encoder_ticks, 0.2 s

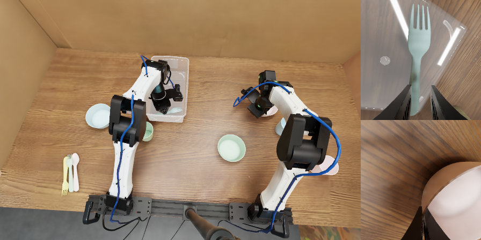R joints -3 123 90 -51 9 -43, 434 -292 40, 13 -16 -98, 64 -74 20, 3. L joints -11 139 116 -78 10 54, 409 138 41, -23 -14 -96, -87 -41 26, 23. Camera 29 50 862, 38 1 -92, 6 -100 1
2017,3453,3074,1467,2146,1563,3,1918,3628,3365,1156,2165,2661,23

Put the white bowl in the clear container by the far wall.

2021,3435,3092,1449,2146,1566,0,1917,3476,3281,1165,2165,2644,22
